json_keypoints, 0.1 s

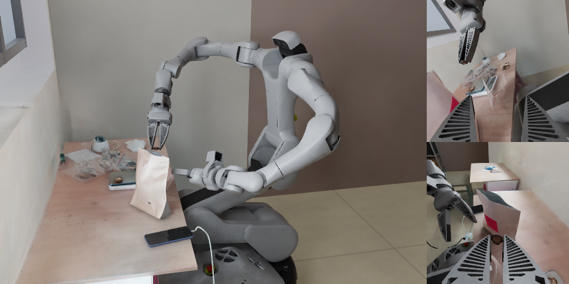R 277 -24 207, 31 71 -63, 92 -38 3, 25. L 196 106 118, 22 -92 -32, -89 -5 -46, 103. Base. Camera 664 1619 834, -34 -88 -34, -93 36 0
{"right": {"points": [239.5, -109.1, 282.4, 256.4, -15.3, 206.1, 298.1, -32.4, 207.6]}, "left": {"points": [169.6, 217.0, 156.6, 141.8, 103.0, 90.1, 250.6, 109.6, 146.8]}, "base": [0.0, 0.0, 0.000]}

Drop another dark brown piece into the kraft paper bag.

{"right": {"points": [233.8, -93.0, 280.3, 256.5, 6.2, 213.7, 293.4, -9.8, 214.4]}, "left": {"points": [169.5, 217.0, 156.6, 141.1, 103.0, 89.8, 251.0, 109.7, 147.2]}, "base": [-0.1, 0.0, 0.000]}
